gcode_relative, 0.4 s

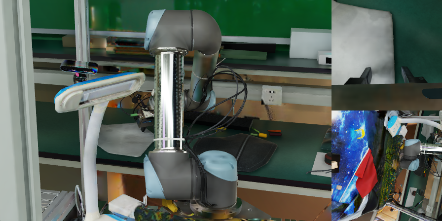R 643 347 22, 49 38 -78, 61 -79 0, 47. Camera -1347 -128 755, 93 19 -30, 20 -98 0

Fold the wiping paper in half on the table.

G91 G1 X-0.5 Y-0.3 Z-3.9
